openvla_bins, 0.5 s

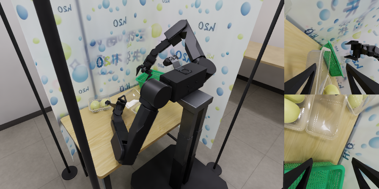R -6 -138 1388, -45 79 41, -85 -52 8, 85. L -147 36 1286, 18 -64 74, 35 -67 -66, 65. Camera 864, 0 -83 -56

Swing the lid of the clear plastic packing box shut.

128 128 128 128 128 128 214 145 119 108 152 120 196 169
